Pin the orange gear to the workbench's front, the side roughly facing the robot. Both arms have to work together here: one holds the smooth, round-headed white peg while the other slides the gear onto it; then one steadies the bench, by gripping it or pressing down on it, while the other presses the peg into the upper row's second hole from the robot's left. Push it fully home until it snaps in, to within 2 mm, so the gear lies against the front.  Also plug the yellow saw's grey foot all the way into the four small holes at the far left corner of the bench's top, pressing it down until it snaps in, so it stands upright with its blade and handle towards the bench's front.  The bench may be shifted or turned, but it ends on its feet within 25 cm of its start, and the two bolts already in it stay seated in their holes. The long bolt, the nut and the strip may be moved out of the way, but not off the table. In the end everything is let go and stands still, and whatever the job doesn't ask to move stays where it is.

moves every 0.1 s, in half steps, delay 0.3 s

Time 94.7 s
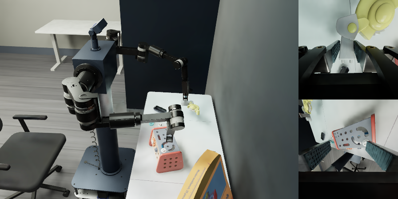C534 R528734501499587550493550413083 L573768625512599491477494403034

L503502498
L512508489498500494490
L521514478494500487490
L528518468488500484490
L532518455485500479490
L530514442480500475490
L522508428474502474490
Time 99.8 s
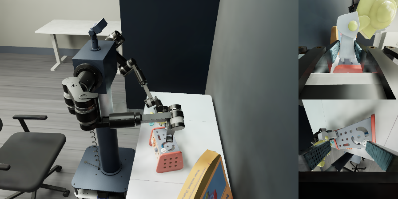C534 R528734501499587550493550413083 L532751539519490402402497481035

hold
L499504498
L497504500
hold
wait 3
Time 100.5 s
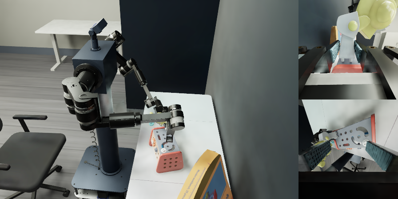C534 R528734501499587550493550413083 L531751539519490402402496481035

hold
L502506499
L502510499
L500506500
L499506498
L500508500
L500508500
L500506500
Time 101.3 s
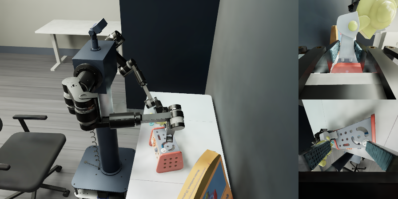C534 R528734501499587550493550413083 L531752539519490402402497481035

L500504500
L500506500
L499508498
L500506500
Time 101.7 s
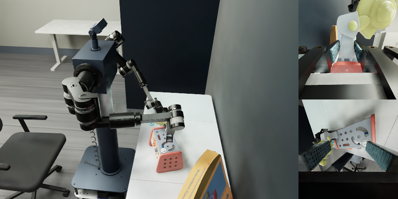C534 R528734501499587550493550413083 L531753539519490402402497481035

L500506500
L500504500
L500506500
L500508500
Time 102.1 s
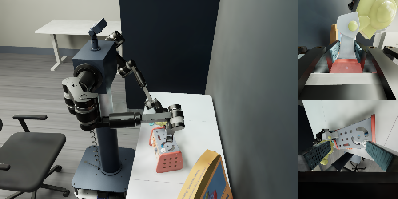C534 R528734501499587550493550413083 L531755539519490402402496481035

L500506500
L500508500
L500508500
L500508500
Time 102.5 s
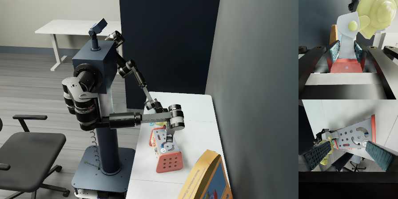C534 R528734501499587550493550413083 L531754539519489402402496482035

L500508500
L500508500
L501508502
L500506500
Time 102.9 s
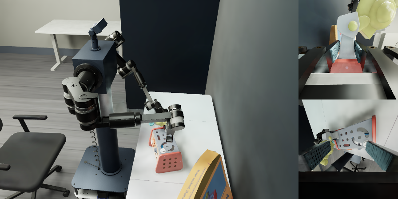C534 R528734501499587550493550413083 L531754538518488402402496482035

L500506500
L500508500
L503508500
L503506500
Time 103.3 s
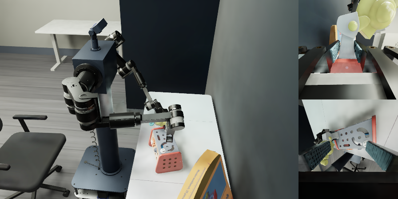C534 R528734501499587550493550413083 L530754538518488402402496482035

L500508500
L501508502
L501506502502500499518
L500506500502500499518
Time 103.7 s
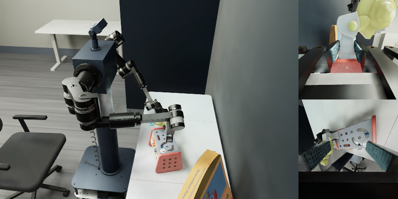C534 R528734501499587550493550413083 L530754538518488402402496482035

L501508502503498500515
hold
hold
hold
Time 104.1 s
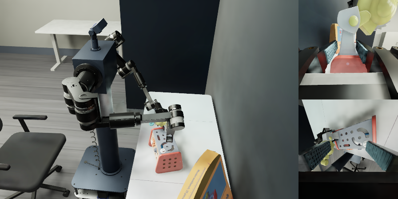C534 R528734501499587550493550413083 L531756538519490402402497482049

hold
L498500511
L496502522
L494504526
L496504525
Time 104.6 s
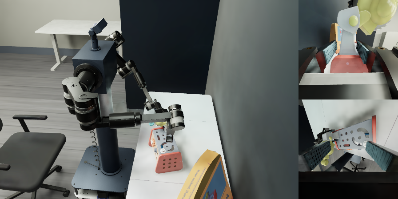C534 R528734501499587550493550413083 L530756539519490402402497481051

L497498524
L496494525
L496494525
L497496524
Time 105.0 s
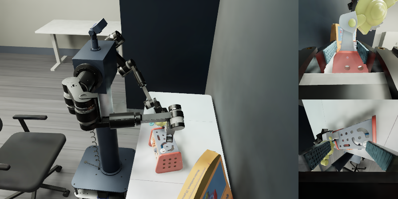C534 R528734501499587550493550413083 L529757544519490402402497481051

L498496521
L499498513
L498466518500500500534
L494434529500500500534
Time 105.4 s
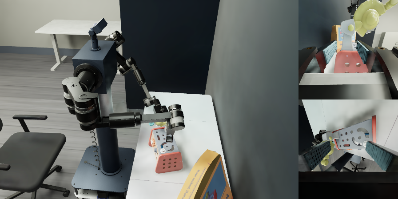C534 R528734501499587550493550413083 L528755549519490402402497481051

L498458521500500500525
L503492508500500500507
hold
hold
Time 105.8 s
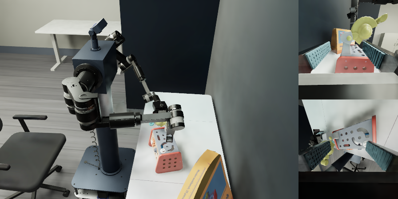C534 R528734501499587550493550413083 L527748553519490402402497481080

hold
hold
hold
hold
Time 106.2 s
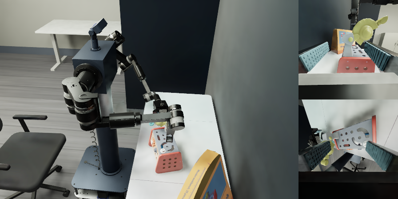C534 R528734501499587550493550413083 L528747554519490402402497481084

hold
hold
hold
hold
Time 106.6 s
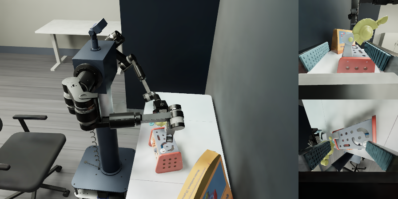C534 R528734501499587550493550413083 L528747554519490402402497481084

hold
hold
hold
hold
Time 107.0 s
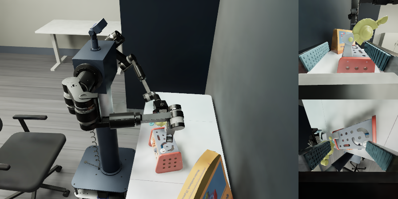C534 R528734501499587550493550413083 L528747554519490402402497481084

done
